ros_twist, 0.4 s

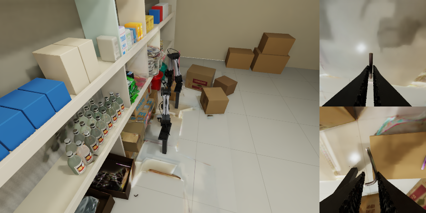R 140 -516 212, -1 1 -100, -9 -100 -1, 30. L 72 40 92, -1 6 -100, 11 -99 -6, 11. Camera -180 1265 1370, 19 -75 -64, -97 -25 0

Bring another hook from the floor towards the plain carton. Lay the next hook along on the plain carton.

right_twist: {linear: {x: -0.001, y: -0.206, z: -0.033}, angular: {x: 0.01, y: 0.00, z: -0.03}}
right_gripper: {position: 0.000}
left_twist: {linear: {x: -0.002, y: -0.027, z: -0.122}, angular: {x: 0.01, y: 0.00, z: -0.08}}
left_gripper: {position: 0.000}
